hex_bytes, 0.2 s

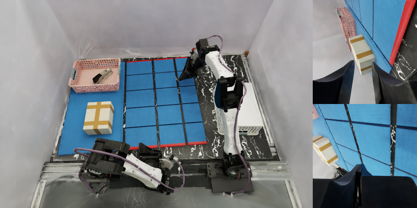R 95 840 676, -63 76 15, 75 65 -15, 0. L -107 864 288, -5 36 93, -2 93 -36, 27. Camera 960, -4 85 52, 100 5 0

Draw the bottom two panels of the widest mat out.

8047FC7FE800800800FFF7FF7EF7FE7F77FF7F5B12
